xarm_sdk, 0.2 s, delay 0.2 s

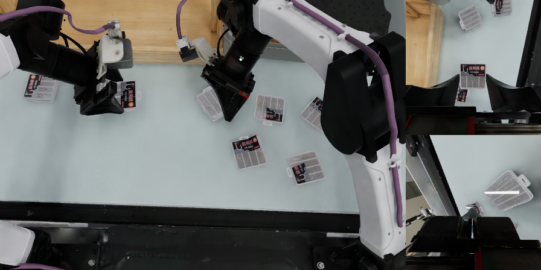R 293 -42 77, -44 44 -79, 78 -25 -57, 0. L 316 176 122, 9 -70 -70, -99 -13 1, 66. Camera 0 -1 708, 36 1 -93, 1 -100 -1
right.set_servo_cartesian([293.1, -41.7, 77.0, -143.9, -13.5, 62.9])
right.set_gripper_position(0)
left.set_servo_cartesian([316.0, 176.3, 121.6, 179.5, -45.3, -82.2])
left.set_gripper_position(643)

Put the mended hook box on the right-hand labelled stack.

right.set_servo_cartesian([293.0, -41.8, 77.0, -143.8, -13.4, 62.8])
left.set_servo_cartesian([346.5, 224.9, 130.1, 180.8, -48.6, -91.8])
left.set_gripper_position(511)
